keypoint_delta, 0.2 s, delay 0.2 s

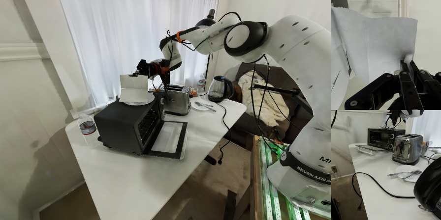R -151 163 604, -50 3 -86, 0 -100 -3, 9. Camera 502, 0 52 86, 100 -1 0

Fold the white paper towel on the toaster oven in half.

R502501500501494499501511499
